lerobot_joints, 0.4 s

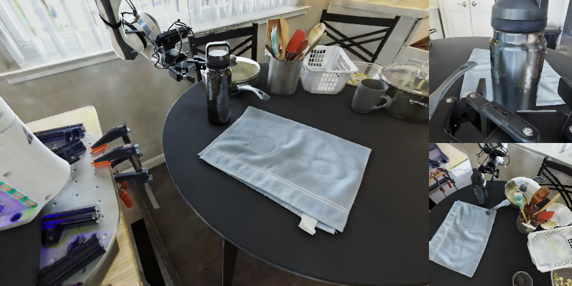R joints 37 62 16 -88 -71 75 -23, 502 216 158, 34 -93 -13, -94 -34 0, 89. Camera 210 -402 481, 33 65 -69, 87 -49 -4
{"j1.pos": 37.1, "j2.pos": 62.4, "j3.pos": 15.7, "j4.pos": -87.9, "j5.pos": -70.9, "j6.pos": 74.5, "j7.pos": -22.8, "grip.pos": 100}

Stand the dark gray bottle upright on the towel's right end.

{"j1.pos": 34.9, "j2.pos": 60.4, "j3.pos": 13.9, "j4.pos": -92.0, "j5.pos": -72.0, "j6.pos": 77.9, "j7.pos": -21.9, "grip.pos": 100}
